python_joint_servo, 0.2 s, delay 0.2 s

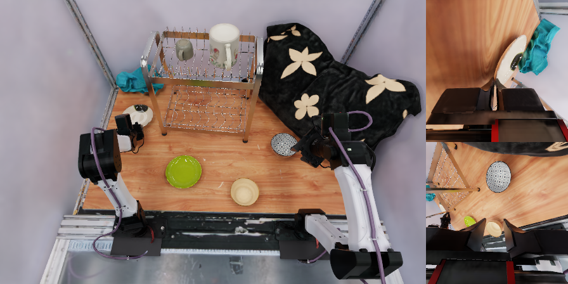R joints 2 54 65 -65 -2 43, 215 -267 219, 57 5 -82, -52 -75 -41, 44. L joints 12 106 45 20 -6 -95, 447 378 21, 71 25 -66, 62 22 75, 5. Camera -178 7 942, 51 2 -86, 2 -100 -2
right.servo_j([0.030, 0.951, 1.140, -1.138, -0.037, 0.747])
right.gripper.move(0.044)
left.servo_j([0.208, 1.858, 0.793, 0.348, -0.102, -1.651])
left.gripper.move(0.005)

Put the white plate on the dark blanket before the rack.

left.servo_j([0.386, 1.273, 0.483, 0.026, 0.168, -1.425])
left.gripper.move(0.000)
